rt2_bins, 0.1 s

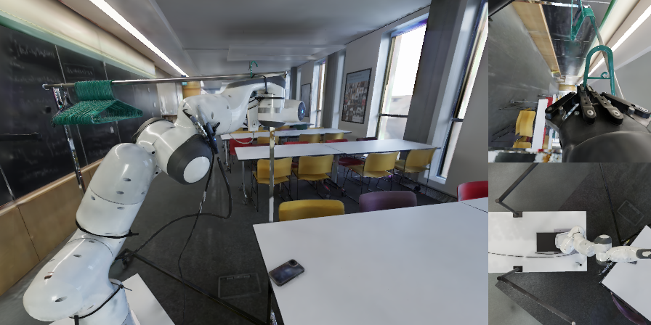R 714 152 686, 11 99 0, -6 0 100, 8. Camera -22 -540 721, 70 66 -29, 68 -73 -3

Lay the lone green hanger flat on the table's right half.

0 126 128 128 128 128 128 255
